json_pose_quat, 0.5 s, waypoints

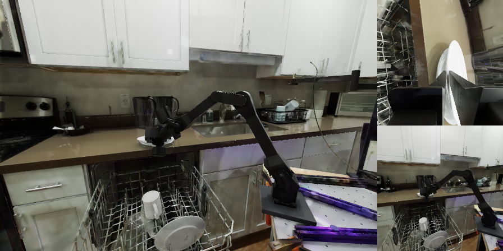R 582 -97 49, 80 -35 -49, 26 -53 81, 3. Camera 137 533 301, 36 -91 -22, -93 -36 0
{"arm": {"position": [0.582, -0.097, 0.049], "rotation": [0.363, 0.800, 0.325, 0.352], "gripper": 0.003}}

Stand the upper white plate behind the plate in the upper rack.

{"arm": {"position": [0.517, -0.036, 0.186], "rotation": [0.176, 0.867, 0.349, 0.308], "gripper": 0.000}}
